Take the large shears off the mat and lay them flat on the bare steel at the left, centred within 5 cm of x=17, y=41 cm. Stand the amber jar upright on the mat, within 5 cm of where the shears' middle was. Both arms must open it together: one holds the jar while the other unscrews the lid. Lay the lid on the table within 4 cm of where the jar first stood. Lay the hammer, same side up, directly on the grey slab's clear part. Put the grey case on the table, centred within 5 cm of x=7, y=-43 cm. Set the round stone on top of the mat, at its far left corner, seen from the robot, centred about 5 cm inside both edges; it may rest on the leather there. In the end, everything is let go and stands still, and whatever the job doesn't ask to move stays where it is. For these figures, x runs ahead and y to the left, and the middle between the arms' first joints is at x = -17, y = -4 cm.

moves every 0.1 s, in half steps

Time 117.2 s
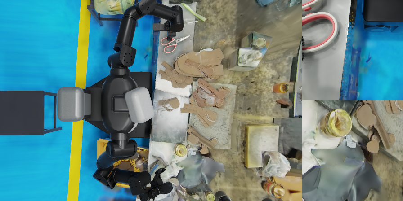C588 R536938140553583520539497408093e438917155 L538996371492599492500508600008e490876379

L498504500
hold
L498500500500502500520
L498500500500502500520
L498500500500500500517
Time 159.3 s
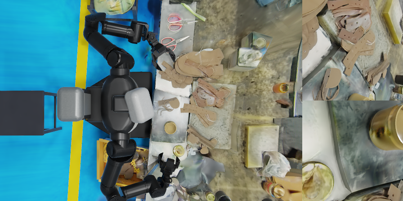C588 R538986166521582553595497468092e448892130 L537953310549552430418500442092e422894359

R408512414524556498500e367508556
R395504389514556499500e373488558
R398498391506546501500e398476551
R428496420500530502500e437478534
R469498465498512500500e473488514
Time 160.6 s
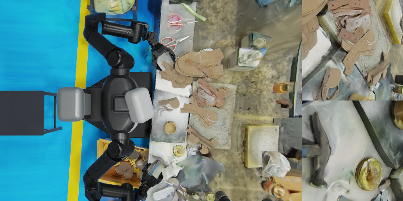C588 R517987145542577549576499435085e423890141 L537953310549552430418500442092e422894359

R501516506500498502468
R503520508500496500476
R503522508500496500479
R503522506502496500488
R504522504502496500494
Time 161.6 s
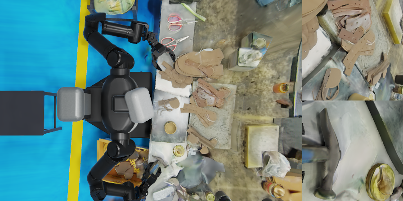C588 R517997146540577551578501438051e429896141 L537953310549552430418500442092e422894359

R504504502
hold
R502500500500500500460
R502500500500500500460
R502500500500500500460
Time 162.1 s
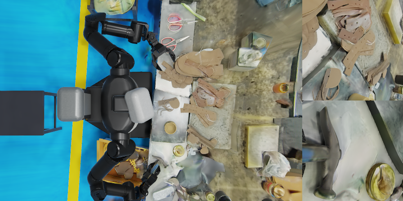C588 R517998146540577551578500438029e429896141 L537953310549552430418500442092e422894359

R502500502500500500472
R502500502500500500472
R502500500500500500472
R500494500
R500488500
R500478500
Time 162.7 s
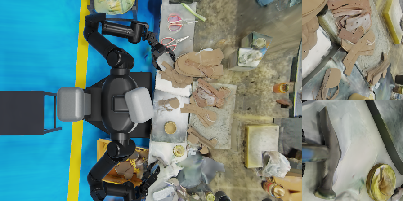C588 R517997146539577551578501438029e428895141 L537953310549552430418500442092e422894359

R504468500
R506466499
R504466500
R504466500
R504466502
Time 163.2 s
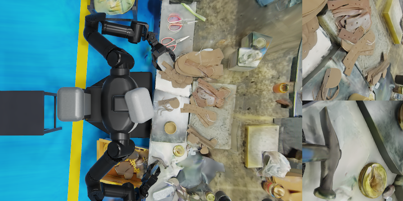C588 R517990146539577551578501438029e426892140 L537953310549552430418500442092e422894359

R504472502
R502476500
R502484500
R504490500
R504494500
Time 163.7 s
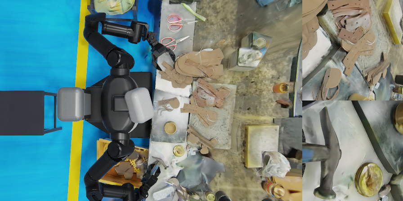C588 R517987146539577551578501438029e425890140 L537953310549552430418500442092e422894359

R504494500
R504494500
R504494500
R502494500
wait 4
R514498501500504498490e500502500
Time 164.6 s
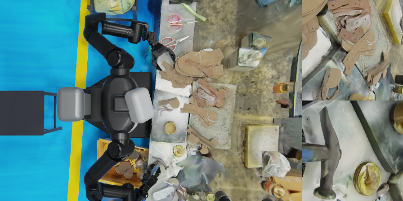C588 R518986146540577550578500438029e425891140 L537953310549552430418500442092e422894359

R548490500501512492490e508510499
R597476501505522486490e520522498
R637462504510530481490e534532495
R663448505512536477490e546538494
R671438506514540479490e554540493
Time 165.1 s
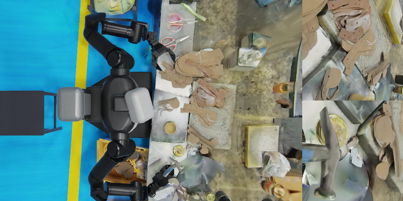C588 R547979145563566541557496418029e432897140 L537953310549552430418500442092e422894359

R670430515516540482490e562542492
R663424521515538487490e570540492
R646422535515534493490e576536491
R625424547514528497490e579530491
R602426557508520501490e581522491
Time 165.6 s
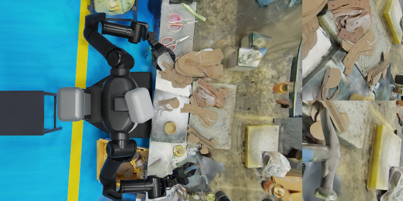C588 R582963151577559524525507404030e449905138 L537953310549552430418500442092e422894359

R578430563505512506490e579516491
R558432565501506506490e576510493
R539438559495500507490e570504494
R523446550491496507490e560498495
R516452539488496505490e550496493
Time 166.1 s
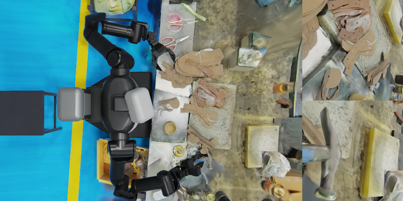C588 R591951165572567520521507402030e465907136 L537953310549552430418500442092e422894359

R511462527490496501490e536494497
R507474515494496499490e520496498
R504488504e510498499
R504496500
R504496498
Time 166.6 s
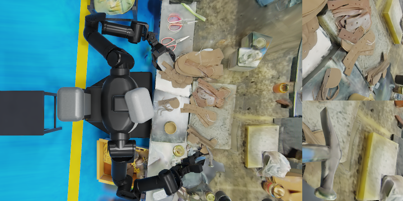C588 R591947168571568519523504403030e469907136 L537953310549552430418500442092e422894359

R504496498
R504496498
R504496498
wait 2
R506504495500504500490e504504504
R523516490504512500490e513516515
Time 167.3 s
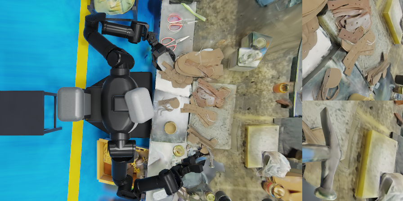C588 R593947167572568517520503402030e471908137 L537953310549552430418500442092e422894359

R543534486510520501490e527530528
R561552484512528501490e542540542
R574568493512532503490e555546555
R578584517513532507490e570544568
R580590543511530509490e583538577
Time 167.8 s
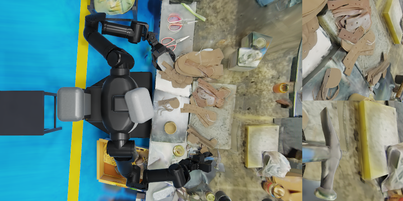C588 R610964165572569503492512401030e483917150 L537953310549552430418500442092e422894359

R580588567507528511490e590528584
R574578590503522514490e597516590
R568560604497516512490e595504590
R560540605493512511490e588492586
R549524598489506509490e578484579
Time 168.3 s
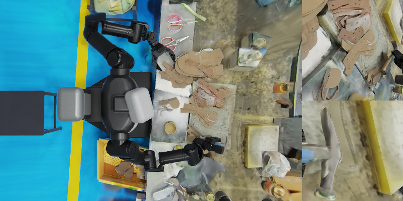C588 R626981186564576488473507404030e505920171 L537953310549552430418500442092e422894359

R540508583488504505490e562480567
R530498562490504503490e547480550
R517498537492502503490e529486531
R507498515e513494513
R502500504
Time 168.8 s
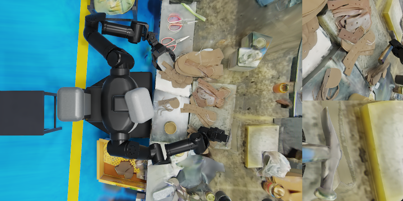C588 R631981197561577481471500404030e514917181 L537953310549552430418500442092e422894359

hold
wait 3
R500506502
R500512502
R498522502
R498528502
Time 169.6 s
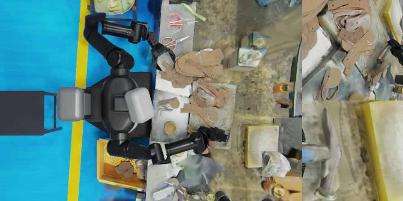C588 R632984197562576481470500404030e514917181 L537953310549552430418500442092e422894359

R496520502e503494490
R496518502e505494488
R502518496
R500516498
R498512498
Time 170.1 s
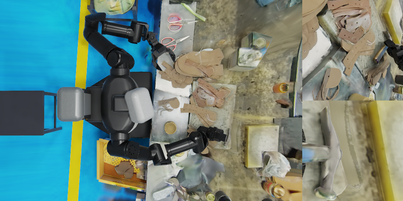C588 R631988197561577481471500404030e515916180 L537953310549552430418500442092e422894359

R500504502
hold
R500500502500498500522
R500500502500498500522
R498500500500500500519
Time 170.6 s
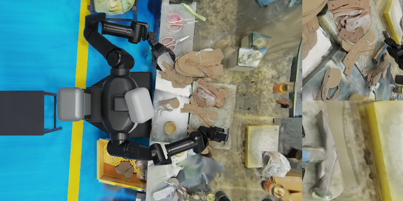C588 R632987197562576482471500404045e515916180 L537953310549552430418500442092e422894359

R494508499500500502508
R492510499
R494508499
R496506498
hold
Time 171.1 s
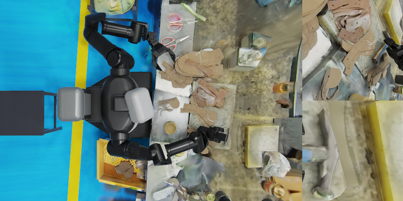C588 R632988197562576482471500404050e515916180 L537953310549552430418500442092e422894359

R498498500
R498492500
R502480500
R502474498
R504472500500500498519e504490482
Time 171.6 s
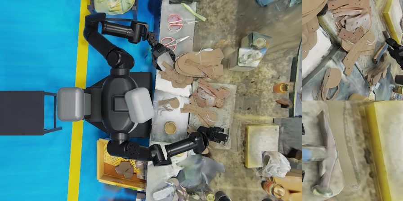C588 R631985197561577482471500404052e515916179 L537953310549552430418500442092e422894359

R504472500500500498519e506488481
R504470500498500498538
R504468502500500500529
R504474502500500500520
R508476497500500498508
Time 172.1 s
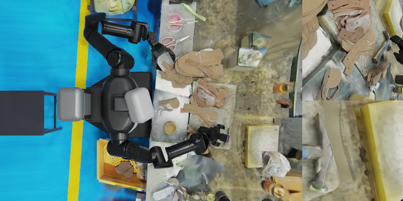C588 R631980197561577481471500404092e516914176 L537953310549552430418500442092e422894359

R506486501
R506492499
R504494500
R504496500
R504496500
R504494500
R502496500
hold
